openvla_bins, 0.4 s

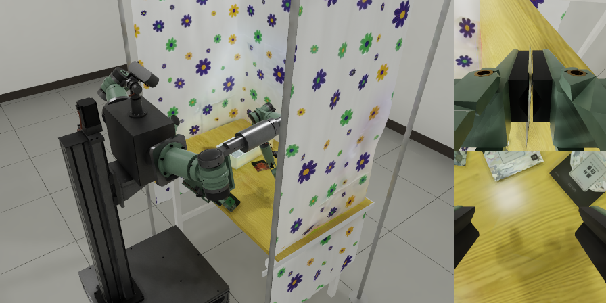R 226 101 1928, 33 74 58, 21 55 -81, 68. L -35 234 1861, 79 61 -1, -45 60 66, 2. Camera 1293, 0 -83 -56

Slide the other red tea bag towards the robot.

128 128 128 128 128 128 237 142 119 137 128 120 128 0
